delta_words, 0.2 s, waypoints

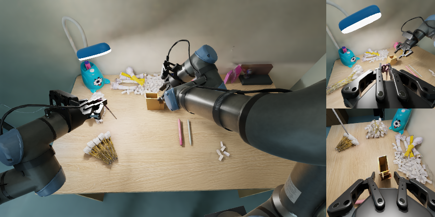R -5 656 506, -56 83 5, 9 1 100, 62. L -228 528 372, 42 46 78, 90 -11 -43, 22. Camera 775, 1 84 54, 100 -1 0

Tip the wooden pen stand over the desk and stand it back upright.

R right 12 up 22 tipnear 1 cw 4 tipright 15 open 1 L up 1 tipaway 0 close 22
